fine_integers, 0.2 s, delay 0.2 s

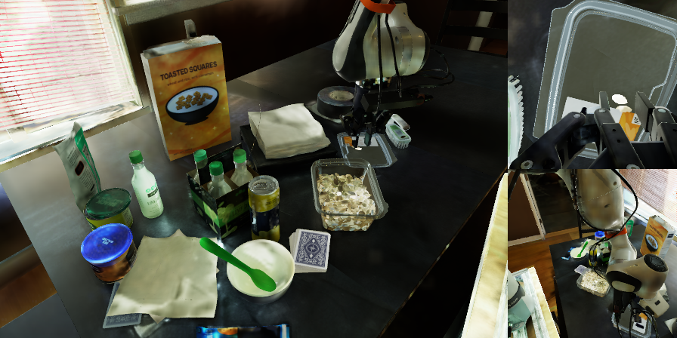R 434 -281 30, 0 1 -100, 69 73 1, 31. Camera 206 496 533, 49 -63 -60, -81 -58 -5
43433,-28058,3000,-11576,-29176,-230,3122

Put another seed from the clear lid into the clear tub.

43513,-27934,1553,-11941,-29047,-25,3086
